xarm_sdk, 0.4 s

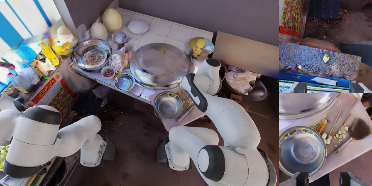R 311 -365 315, 0 1 -100, -4 -100 -1, 38. L 83 663 227, -9 -7 -99, -20 -98 8, 52. Camera -176 -14 1142, 48 0 -88, 4 -100 2
right.set_servo_cartesian([311.5, -365.3, 314.5, -179.6, 0.2, -2.2])
right.set_gripper_position(415)
left.set_servo_cartesian([82.6, 662.6, 227.3, 175.2, 4.3, -12.2])
left.set_gripper_position(566)

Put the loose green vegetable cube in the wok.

right.set_servo_cartesian([311.6, -365.6, 314.6, -179.6, 0.2, -2.2])
right.set_gripper_position(432)
left.set_servo_cartesian([81.4, 659.4, 223.1, 175.6, 4.7, -12.1])
left.set_gripper_position(561)
